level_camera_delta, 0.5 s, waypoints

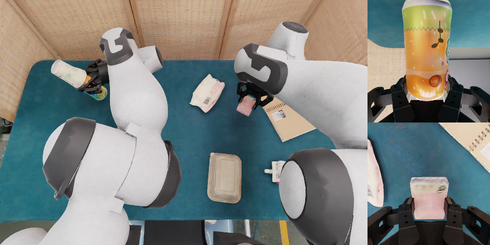R 253 752 370, -12 97 -19, 86 1 -51, 43. L -382 712 440, -93 36 -8, 7 -2 -100, 56. Camera 864, 1 93 36, 100 -1 0

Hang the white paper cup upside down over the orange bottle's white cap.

R630514586497554502460 L417528497501509542461
